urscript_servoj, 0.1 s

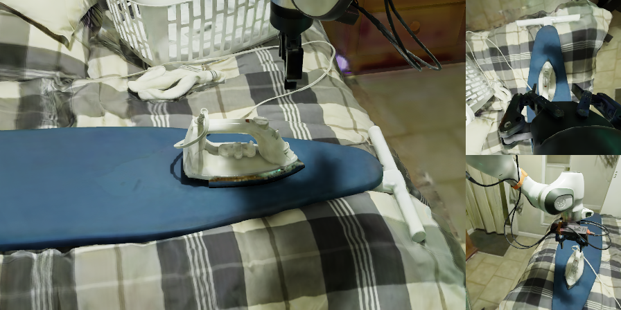R joints -5 9 -11 -119 -9 134 -35, 568 -187 298, 7 -15 -99, -43 89 -16, 84. Camera 251 853 966, 29 -72 -62, -92 -38 1
servoj([-0.0909, 0.1485, -0.1932, -2.0832, -0.1565, 2.3408, -0.6153])
rq_move(1)

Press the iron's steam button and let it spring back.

servoj([-0.0908, 0.1566, -0.1930, -2.0723, -0.1553, 2.3424, -0.6135])
rq_move(0)
